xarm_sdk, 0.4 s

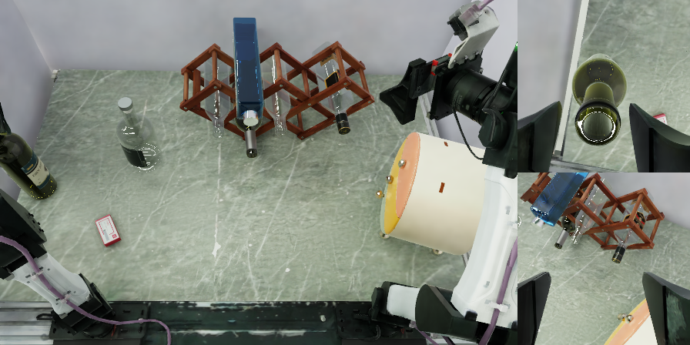R 287 -271 453, 83 45 -32, 47 -88 -1, 86. L 327 520 258, 59 11 -80, 21 -98 2, 64. Camera -180 -4 949, 51 -3 -86, -1 -100 3
right.set_servo_cartesian([286.7, -270.8, 452.8, -178.6, -71.1, 27.1])
right.set_gripper_position(848)
left.set_servo_cartesian([326.7, 520.1, 258.5, 178.6, -36.5, 12.7])
left.set_gripper_position(630)

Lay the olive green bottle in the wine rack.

right.set_servo_cartesian([286.4, -270.7, 452.6, -178.6, -71.1, 27.0])
right.set_gripper_position(850)
left.set_servo_cartesian([337.1, 520.0, 244.4, 180.1, -37.7, 10.2])
left.set_gripper_position(625)
